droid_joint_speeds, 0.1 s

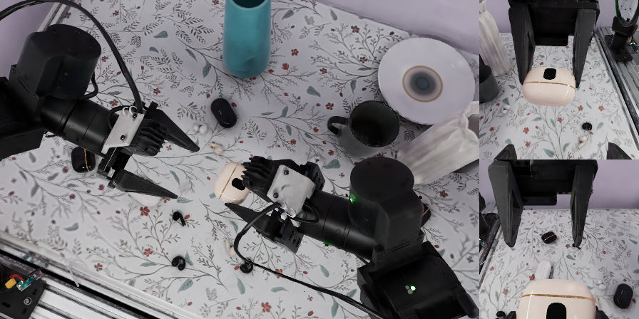R joints 43 100 79 -7 -41 -20, 286 19 250, 5 93 -37, 100 -4 2, 54. L joints -26 87 69 -25 57 37, 276 106 254, -2 -93 -38, -100 2 0, 65. Camera 185 -14 757, 25 10 -96, 37 -93 0

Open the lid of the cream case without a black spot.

[0.00, 0.00, 0.02, -0.04, -0.01, 0.01, 0.47, -0.10, 0.06, 0.05, 0.09, -0.06, -0.10, 0.30]
